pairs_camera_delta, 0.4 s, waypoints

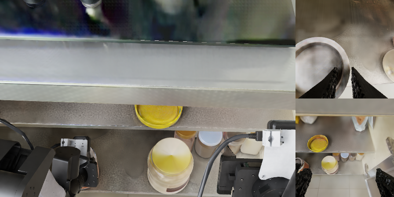R 175 89 587, 3 -43 90, 100 3 -2, 94. L -164 175 1015, 18 -22 96, 98 0 -18, 23. Camera 1099, 0 -52 -85

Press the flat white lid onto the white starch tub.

R: position x=+0 y=+0 z=+0 | L: position x=-17 y=-1 z=-15 rotation rx=-7.1 ry=+1.4 rz=-21.3 grip=-8
